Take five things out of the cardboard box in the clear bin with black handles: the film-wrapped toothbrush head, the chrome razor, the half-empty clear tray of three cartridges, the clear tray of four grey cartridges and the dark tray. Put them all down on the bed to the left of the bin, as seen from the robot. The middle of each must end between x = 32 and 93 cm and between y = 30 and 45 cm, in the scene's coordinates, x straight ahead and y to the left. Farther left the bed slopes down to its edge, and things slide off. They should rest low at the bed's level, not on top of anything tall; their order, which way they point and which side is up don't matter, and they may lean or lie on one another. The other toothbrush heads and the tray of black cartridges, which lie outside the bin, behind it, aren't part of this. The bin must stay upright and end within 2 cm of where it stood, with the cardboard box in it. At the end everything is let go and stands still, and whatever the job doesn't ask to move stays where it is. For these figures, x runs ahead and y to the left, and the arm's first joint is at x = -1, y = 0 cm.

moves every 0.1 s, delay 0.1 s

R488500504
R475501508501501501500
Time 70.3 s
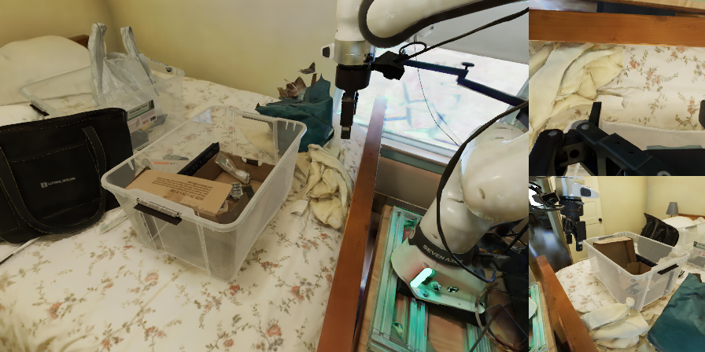C538 R562586411513599494468498405087e645494344

R462501511501502502500
R453500513501503502500
R448500513500503502500
R447500514500504502500
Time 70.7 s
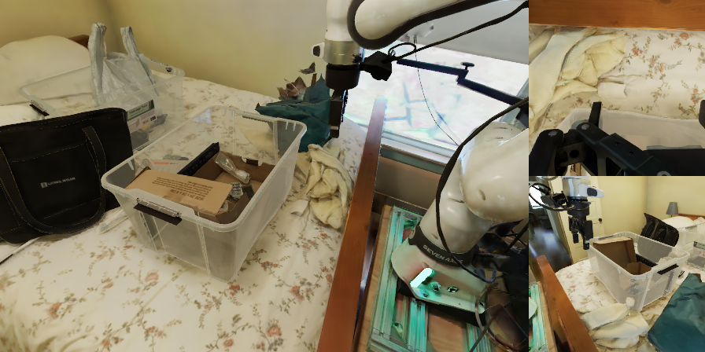C538 R554587414511599496467500406087e640492347

R446500514500504502500
R447500514500504502500
R447499514500504502500
R447499514500504502500
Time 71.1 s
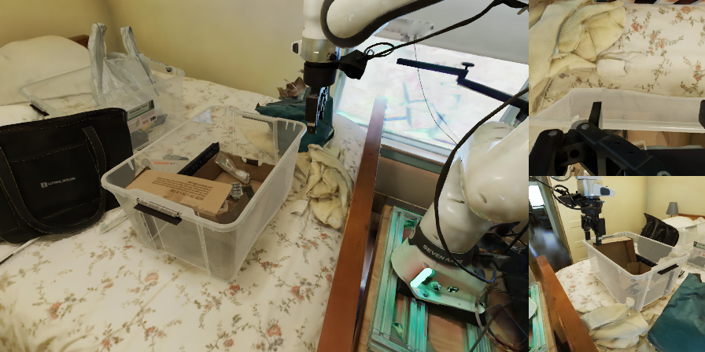C538 R539587419508600497465500406087e629489354

R446499514500504502500
R446500513499504502500
R446500513499504503500
R446500514500504503500
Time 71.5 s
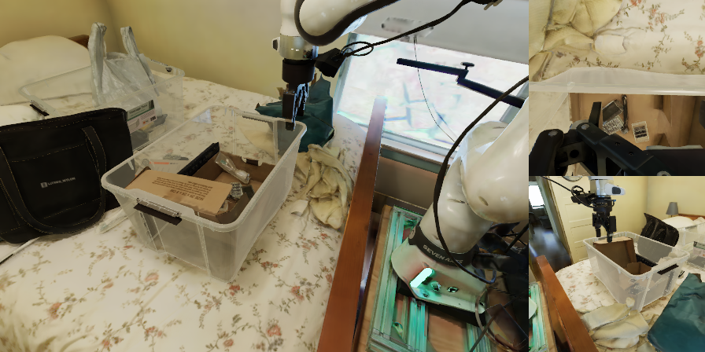C538 R526588422506600498463500407087e618488359

R446500514500504503500
R446500514500504503500
R446500514500504503500
R448501513500504502500
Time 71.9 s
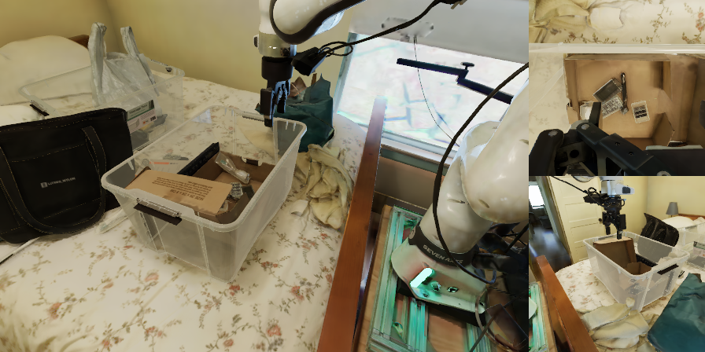C538 R515588426504600499461501408087e609488363

R459500510500503502500
R463500509499503502500
R466499507499503502500
R469498507499503502500
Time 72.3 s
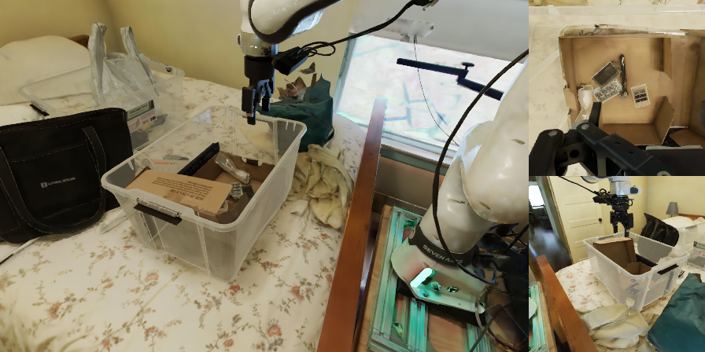C538 R504589429502600500459501409087e600489367

R471499505500503502500
R477499503
R480499502
R482498502
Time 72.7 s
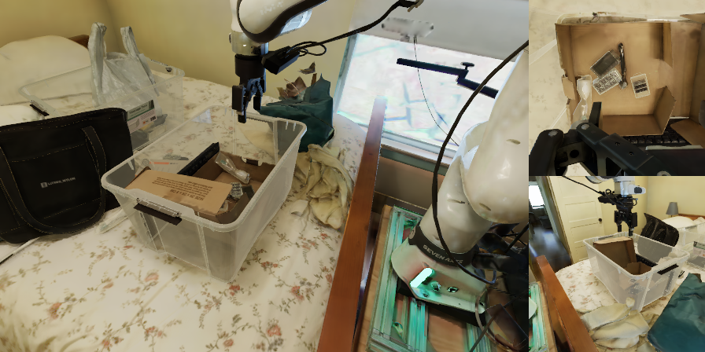C538 R498589431502600501458501409087e596491369

R482498502
R482498502
R482499501499502502500
R483499501499502502500
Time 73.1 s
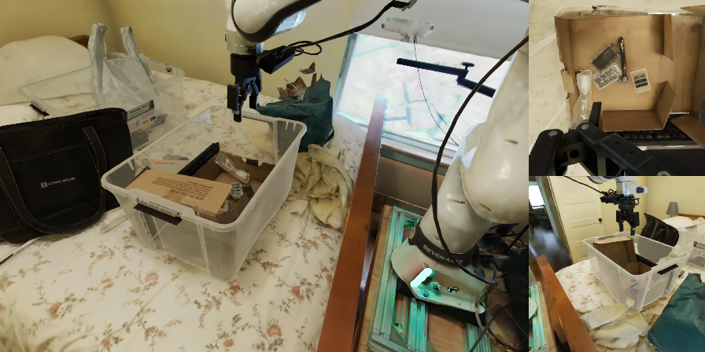C538 R496589432501600501458502409087e594491370

R486499500499502502500
R489498499
R491498498
R491498498
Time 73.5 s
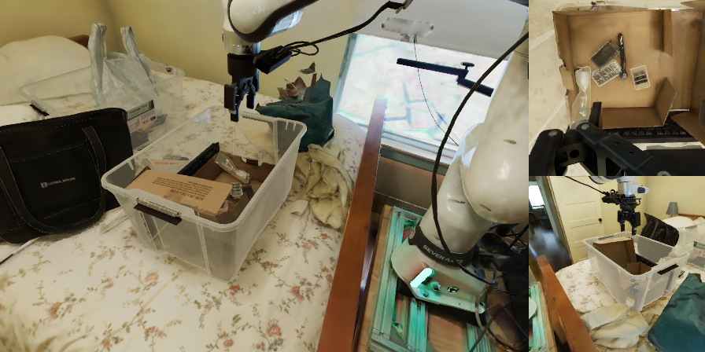C538 R494589433501600501458501409087e592492371

R492498498
R492498498
R493499499
R495499499
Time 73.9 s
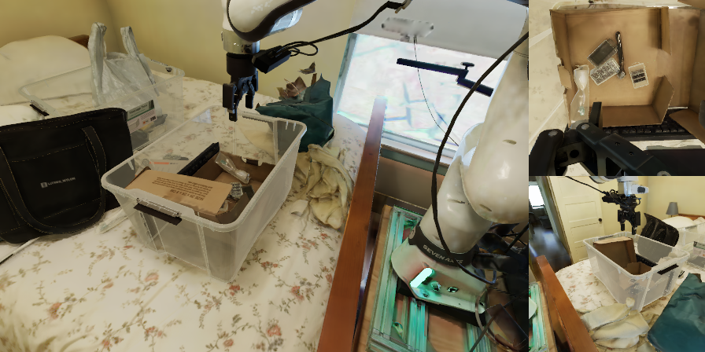C538 R493588432500600501457500410087e592492371

R497500500
hold
hold
hold
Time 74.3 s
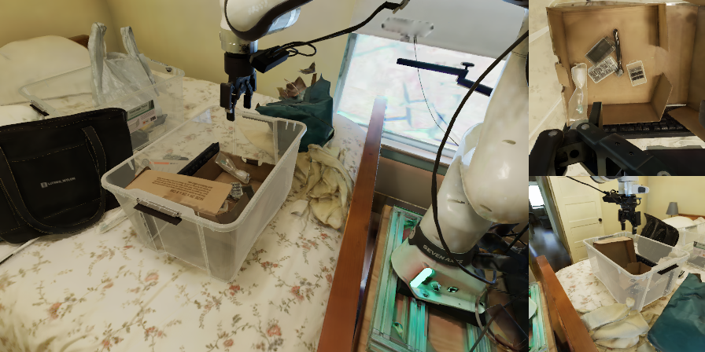C538 R491588432499600500457500410087e591492371

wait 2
R497512506503500497495
R493524512506501495495
R489536519509500493491
R486543524511500492495
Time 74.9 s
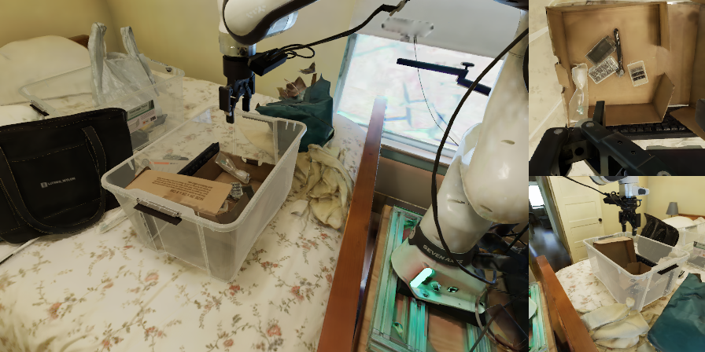C538 R490591433501600502456502410081e589493372

R485545527512500491492
R485544528513500491495
R485541528513499491490
R485540528513499491495
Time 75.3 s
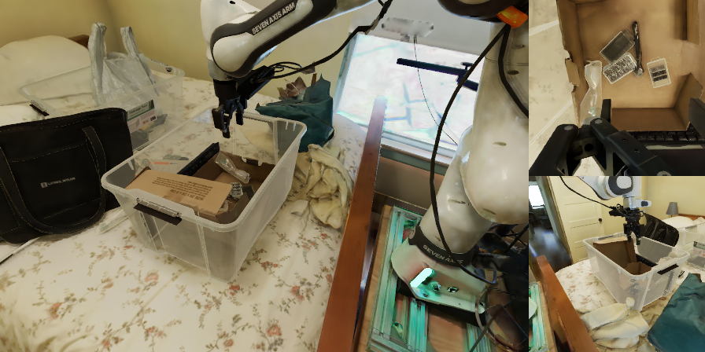C538 R486607439509599513456515412070e578499376

R484539528513499491490
R484539529513500491495
R484539529513500491492
R483540530513499492495
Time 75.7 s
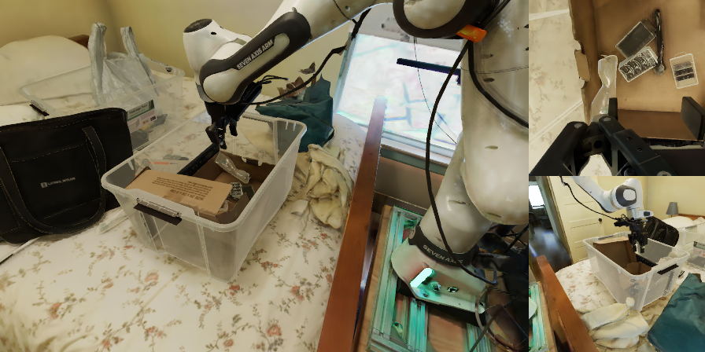C538 R482619445517596522457528414061e567507378

R484540530515499491488
R485540531516499490493
R488540531515499491490
R490541530513499492500
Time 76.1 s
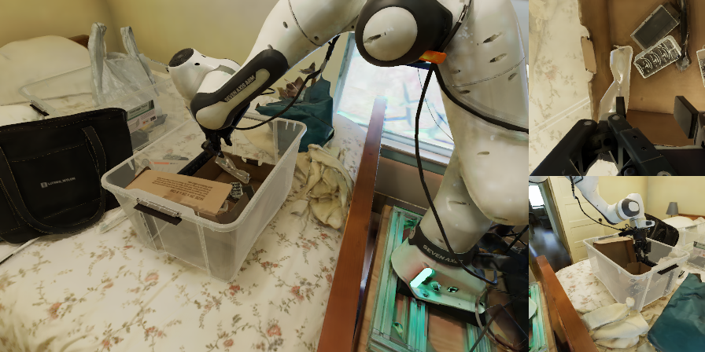C538 R478632451525591534460541418047e557517379

R494528524509499494500
R497524524506499496500
R499521523504499498500
R501519522504499498500
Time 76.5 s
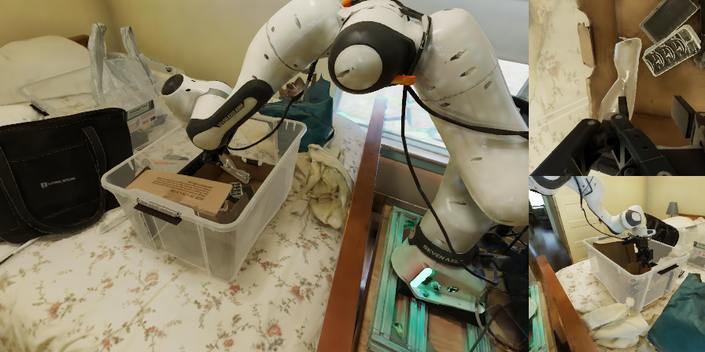C538 R477641455529588538461547421044e551525380

R501514518503499499500
R502514516
R503512515
R504511515
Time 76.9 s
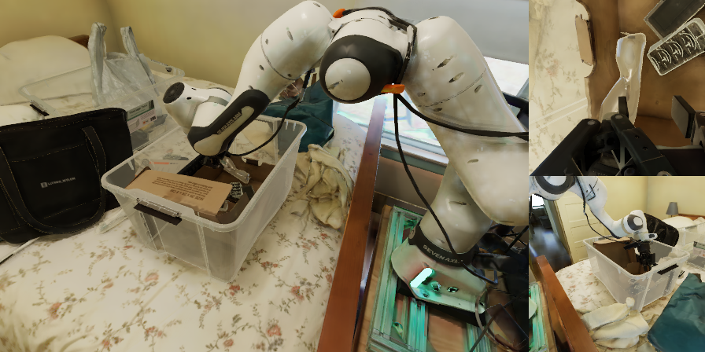C538 R477646458529587540461549422044e548529381

R505510514
R504509513
R504508513
R504508512
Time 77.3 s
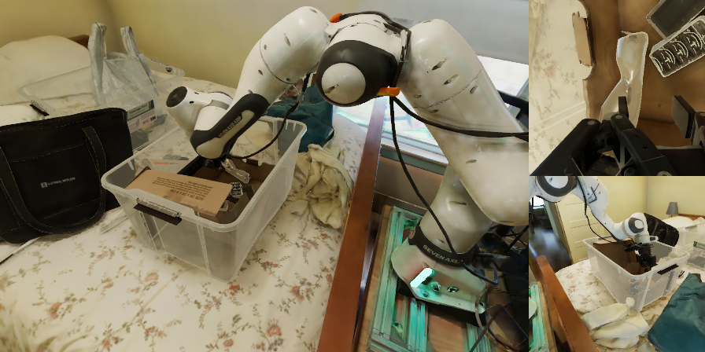C538 R478649460529587539461548422044e548531382

R504508513
R503506511
R503503510
R502501509
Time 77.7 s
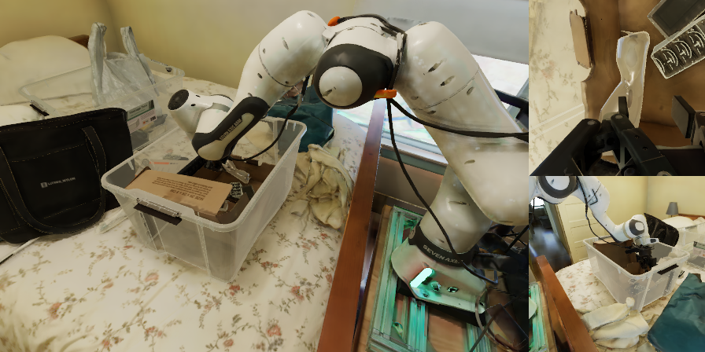C538 R478652461529587539461548422044e547532383

R502500508
R502500508
R503500508
R502500507
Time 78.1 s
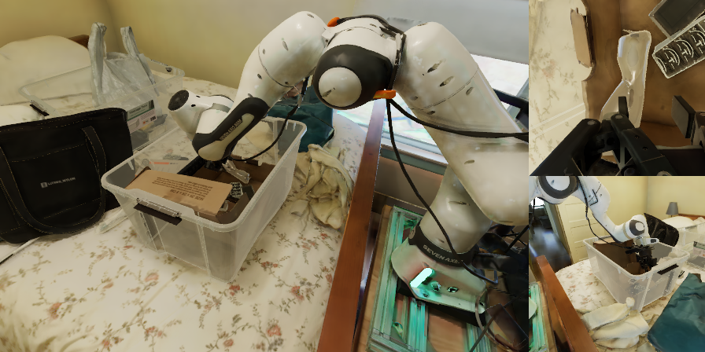C538 R478652462529587540462549422044e547533383

R501501504
R500501501
hold
R499500498
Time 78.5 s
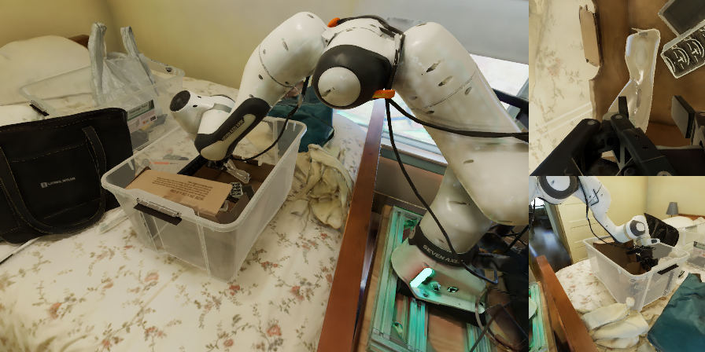C538 R479652464529586541463550422045e547533384

hold
hold
hold
hold
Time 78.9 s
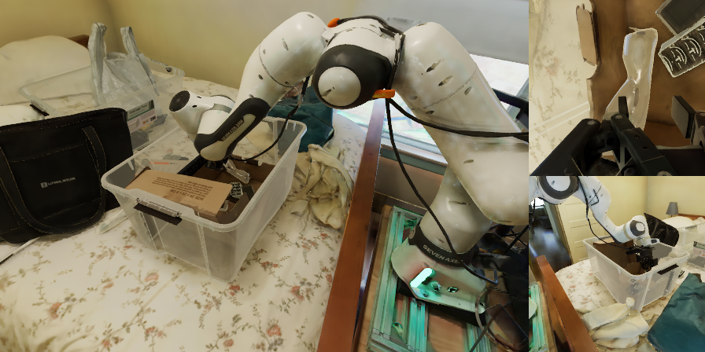C538 R478652463529586541462550422045e547533384

R504508504
R506516507
R509524511
R509527513
R507522510
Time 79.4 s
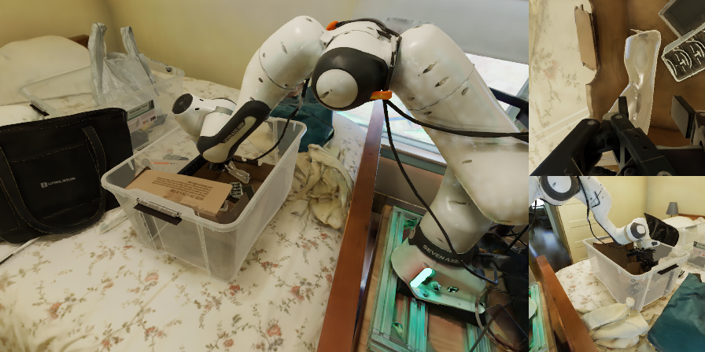C538 R480656465529586541462550422045e547535385

R505518509
R503514508
R501511507
R501510507
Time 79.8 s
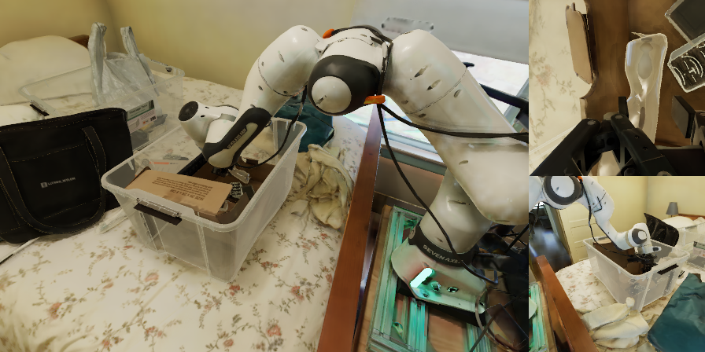C538 R483662467529587540462549422045e546538388

R501509507
R502509506
R501507505
R501506505
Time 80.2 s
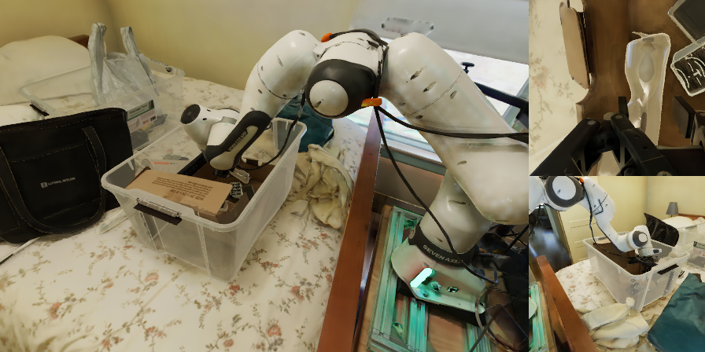C538 R483664469529587540462549422045e546540389

R501506506
R501505506
R501504505
R501503505
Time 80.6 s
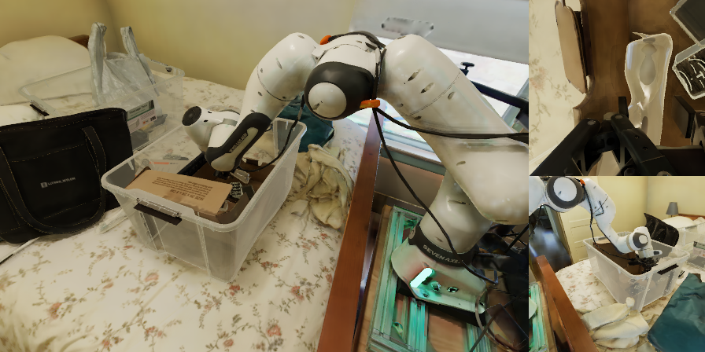C538 R484666469529587540462549422045e546541389

R500502504
R500501503501499500460
R499500503501499500460
R500500503501499500460
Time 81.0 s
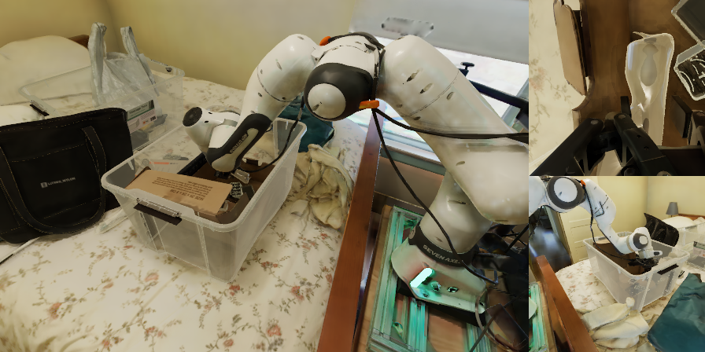C538 R484667470529587540462549422035e546541389

R500500503501500500469
R501500502501500499479
R500500501500500499489
R500500500500500499492
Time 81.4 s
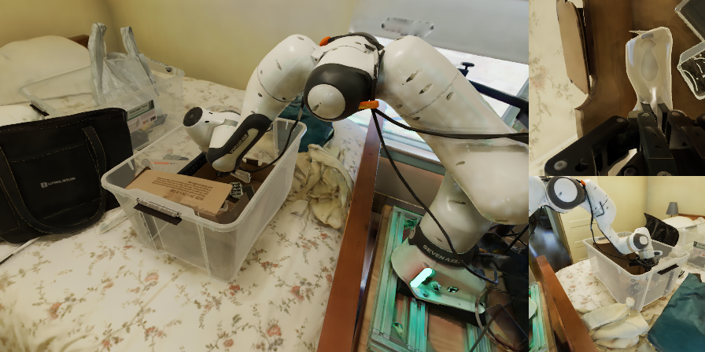C538 R484667471529587541462550422007e546541389

R500500499500500499492
R500500499500500499492
hold
hold
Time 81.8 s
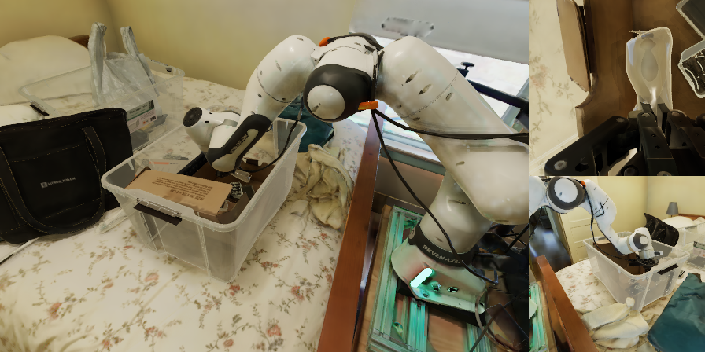C538 R484667471529586541462550422007e546542389

R501500498
R501500498
R502500498
R502500498
R502500498
R501500498
hold
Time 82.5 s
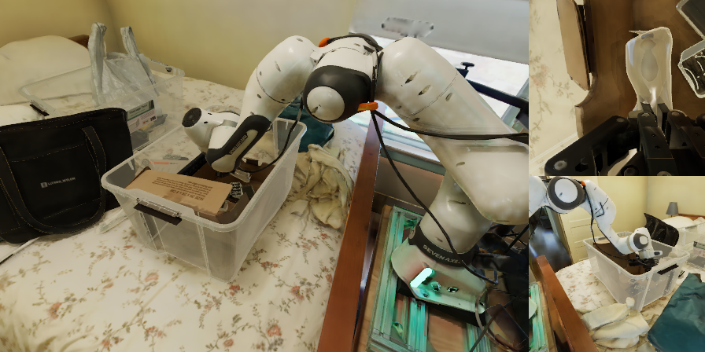C538 R484667471529586542463550422007e545542389

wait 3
R500492495
R500484491
R500474487
R500465483
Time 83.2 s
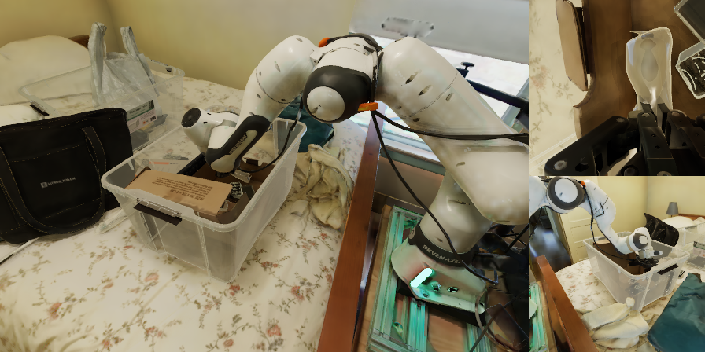C538 R483666470530586542463551422007e545541389

R502459481
R504456479
R507456479
R508457479
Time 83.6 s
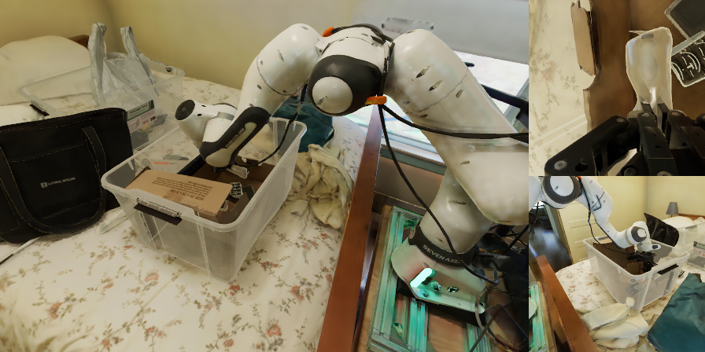C538 R481656465530586542463551422007e547535385

R508450478
R508443477
R507430475
R507420474
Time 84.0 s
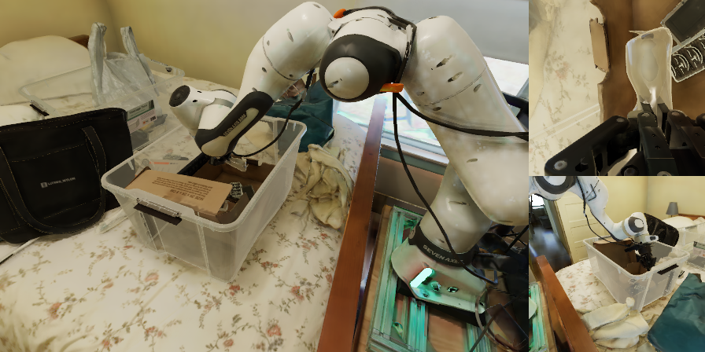C538 R480645461530586542463551423007e550528382

R507415470498494499492
R508415467497489498492
R510421459496485496492
R511426452496483495492
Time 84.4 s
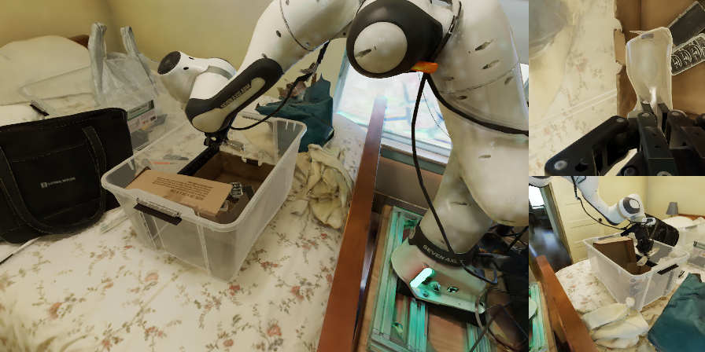C538 R479621454530586543468551420007e557516376

R512439449497483495492
R513449449499485496492
R514461453500485496492
R514469456500485496492
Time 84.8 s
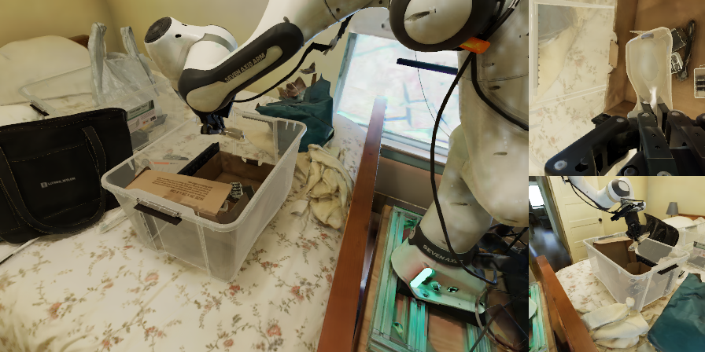C538 R479603437527586543483548414007e566505369

R513478471501488497492
R512481472501486496492
R512482470500482495492
R511485477501484496492
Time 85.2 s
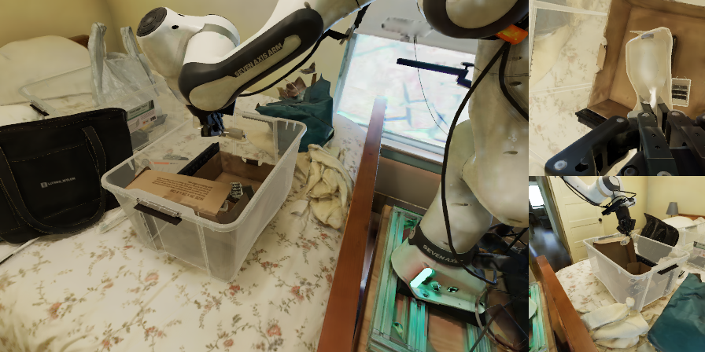C538 R480599427526586544494547412007e571501366

R511484471501484496492
R511484466501483496492
R510486474501486497492
R510487470501487497492
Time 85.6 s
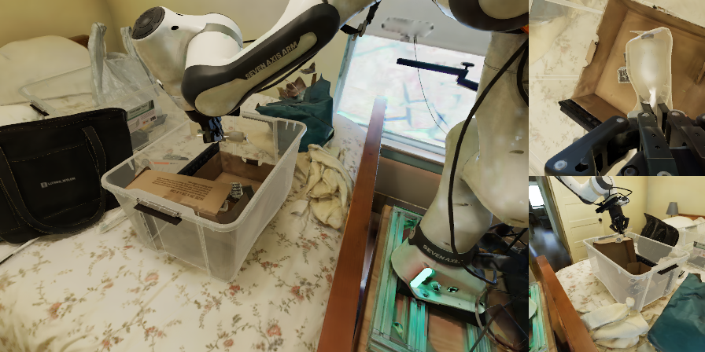C538 R481597417524586545509544411007e575499363

R511488468501487497492
R510490476502489498492
R509490472502489499492
R509490468502488499492
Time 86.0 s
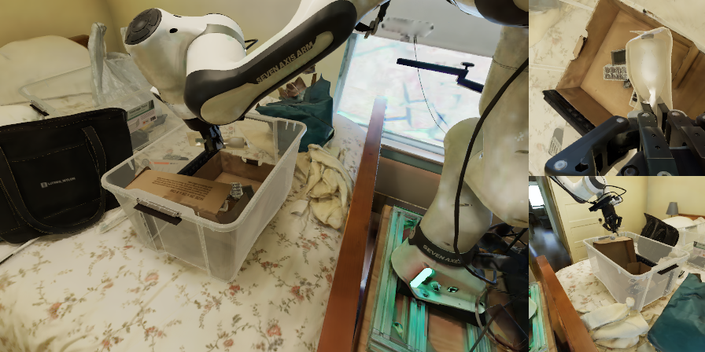C538 R482597405523586546520542412007e578497360

R509490476502490499492
R509490472502489499492
R509490468502488498492
R508490477502490499492
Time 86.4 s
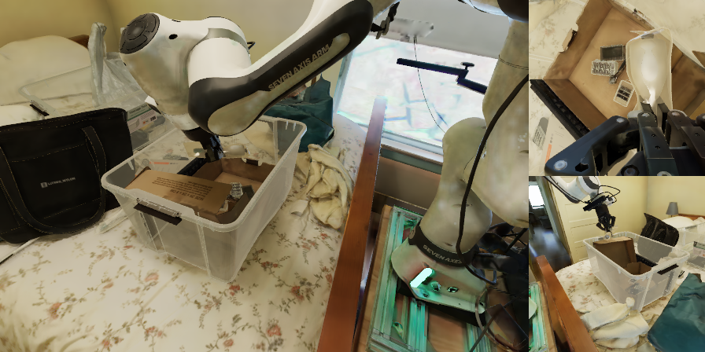C538 R483597395521586547529540413007e580495358

R508490472502489499492
R508491469501489499492
R508491477501491499492
R508491472501490499492
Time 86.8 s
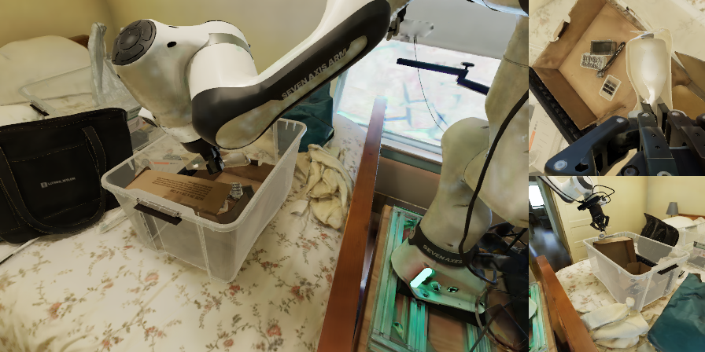C538 R484596386520585548537539416007e582495356

R508491468501489499492
R507491475501491500492
R508491470500490499492
R508492466500489499492
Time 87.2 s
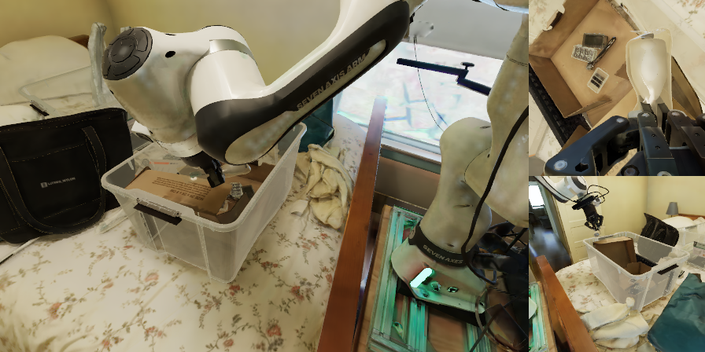C538 R484596376518585549545538419007e583494354

R507492475500491499492
R508492470499491499492
R508492466499490499492
R507493473499492499492
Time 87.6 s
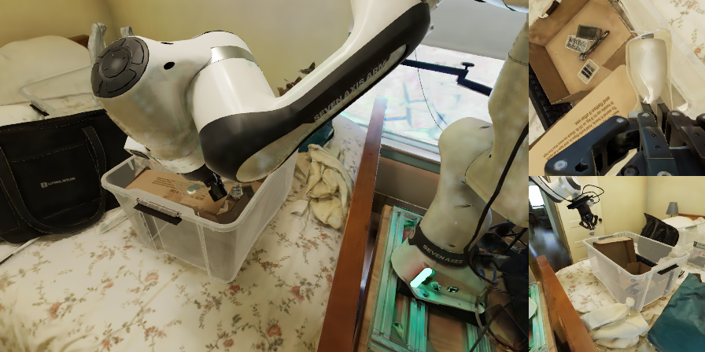C538 R485596366516585551553536423007e584494352

R508492469499491499492
R507493465499490499492
R506492473499492499492
R506493469498490499492
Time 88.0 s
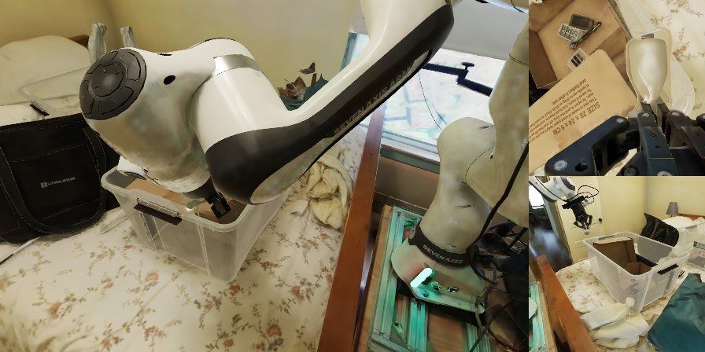C538 R487596355514585551560533427007e584494350

R505494465498488498492
R503494473498490499492
R503497469498488498492
R503500466498485496492
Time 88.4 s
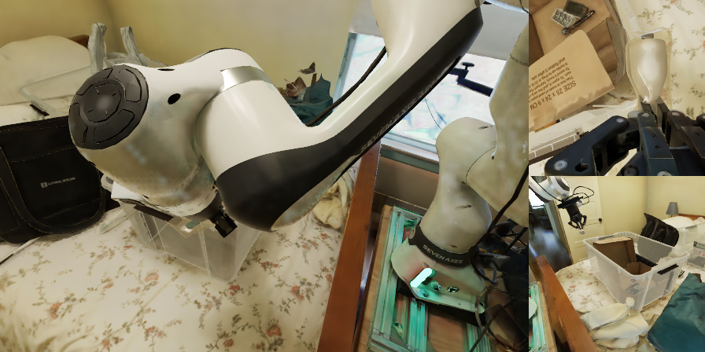C538 R488597345512585551568530433007e585494348

R502500474498487497492
R501505470498485496492
R500511467497483496492
R499510475498487497492
